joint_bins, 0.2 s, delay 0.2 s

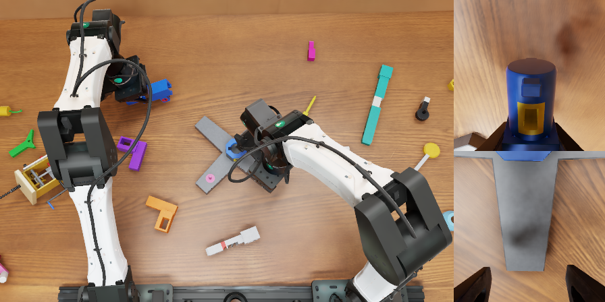R joints 33 105 69 -55 -1 -12, 270 -72 60, 0 2 -100, 73 -68 -2, 58. L joints 3 142 125 -74 18 -96, 482 225 59, 1 -31 -95, 99 14 -3, 30. Camera 21 36 913, 34 -1 -94, -2 -100 0

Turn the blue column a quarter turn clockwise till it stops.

118 130 142 120 112 109 153 123 122 116 130 145 127 0
